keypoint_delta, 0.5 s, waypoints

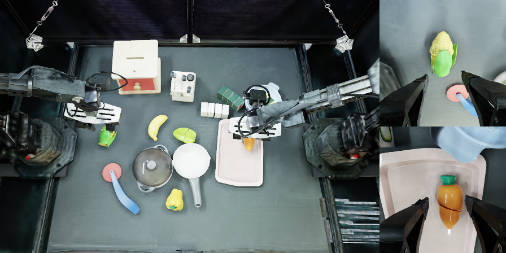R 197 868 341, 1 98 17, 100 1 -9, 48. L -262 814 342, 0 100 1, 99 0 -11, 47. Camera 900, 1 92 40, 100 -1 0

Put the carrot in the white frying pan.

R506507500510502500501499500 L500500500496500500504500499
